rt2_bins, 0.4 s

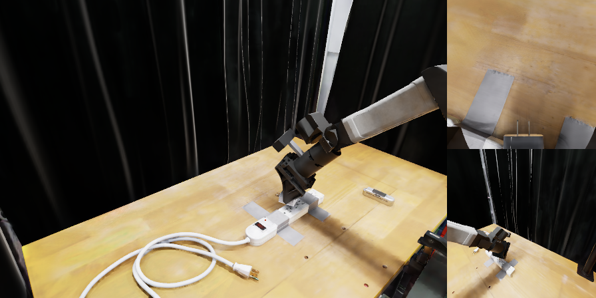R 535 -42 50, 56 23 -79, 34 -94 -4, 39. Camera 153 521 543, 68 -57 -47, -64 -77 1

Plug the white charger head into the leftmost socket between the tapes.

0 92 123 131 129 128 164 157
